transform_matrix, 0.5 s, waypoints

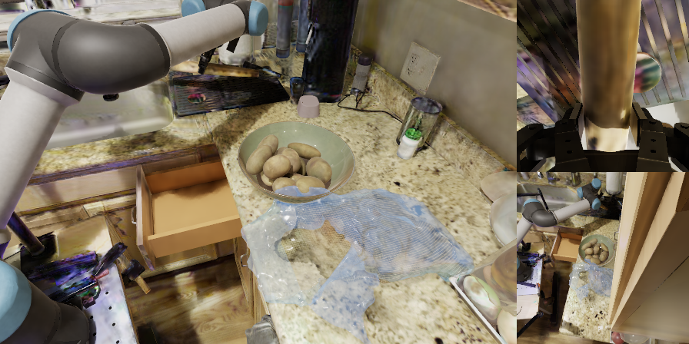R 603 618 135, -23 38 -89, -64 -75 -16, 38. Camera 259 -353 606, 36 62 -70, 86 -50 0
matrix: 0.730 -0.643 -0.231 0.603 -0.539 -0.750 0.383 0.618 -0.420 -0.156 -0.894 0.135; gripper: 0.038

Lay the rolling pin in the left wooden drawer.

matrix: 0.730 -0.645 -0.227 0.603 -0.540 -0.748 0.386 0.617 -0.418 -0.159 -0.894 0.142; gripper: 0.000
